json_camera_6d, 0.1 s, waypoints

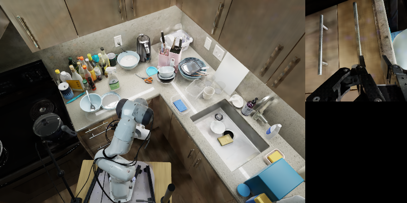R -339 216 1640, -91 -14 38, -12 -81 -58, 32. Camera 1604, 1 -55 -83
{"arm": {"position": [-0.339, 0.216, 1.640], "rotation": [-0.387, 0.573, -0.722, -0.121, -0.808, -0.577], "gripper": 0.032}}

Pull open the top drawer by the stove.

{"arm": {"position": [-0.371, 0.225, 1.675], "rotation": [-0.332, 0.675, -0.659, -0.089, -0.718, -0.690], "gripper": 0.032}}
